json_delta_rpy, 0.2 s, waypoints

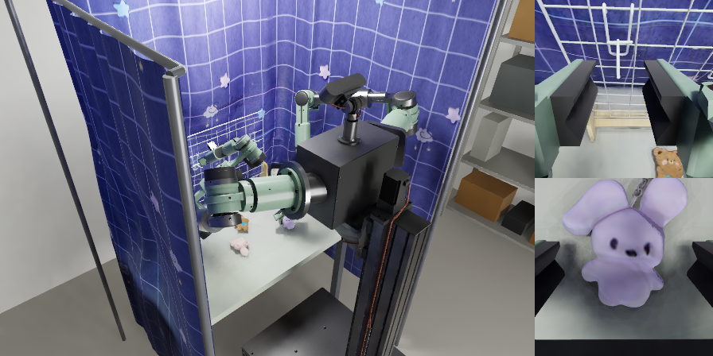R 353 -156 31, 20 -13 -97, -34 -94 6, 74. L 528 152 409, 79 -3 -61, -1 -100 2, 29. Camera -684 852 1265, 63 -53 -56, -65 -76 0

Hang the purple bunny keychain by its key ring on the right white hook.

{"right": {"position": {"x": 0.5, "y": -1.1, "z": -13.4}, "rotation": {"roll": -0.1, "pitch": 0.0, "yaw": -0.1}, "grip": 1.00}, "left": {"position": {"x": 1.5, "y": 2.6, "z": -0.3}, "rotation": {"roll": 0.2, "pitch": 0.0, "yaw": 0.4}, "grip": 0.40}}
